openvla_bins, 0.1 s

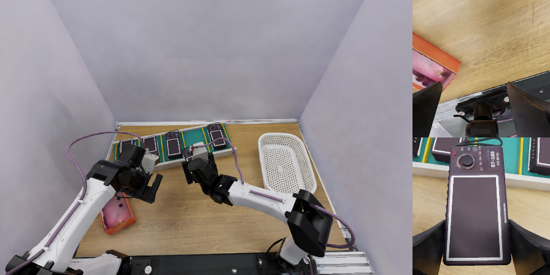R -36 130 819, -30 -36 88, 93 -31 19, 76. L -238 213 720, 12 36 93, 93 28 -22, 86. Camera 887, -1 -62 -78

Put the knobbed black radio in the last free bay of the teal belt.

126 111 142 128 131 132 179 128 128 128 128 128 128 255
